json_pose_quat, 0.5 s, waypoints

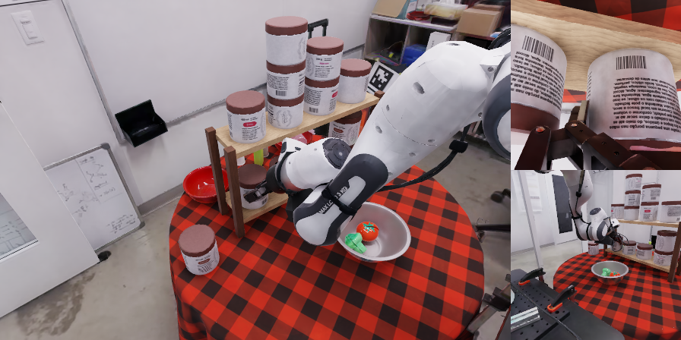R 788 72 124, 70 3 -71, -4 100 0, 87. Camera 294 493 720, 59 -50 -63, -68 -73 -5
{"arm": {"position": [0.788, 0.072, 0.124], "rotation": [0.382, -0.017, 0.924, 0.009], "gripper": 0.087}}

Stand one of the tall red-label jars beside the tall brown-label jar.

{"arm": {"position": [0.747, 0.074, 0.154], "rotation": [0.382, -0.020, 0.924, 0.009], "gripper": 0.046}}
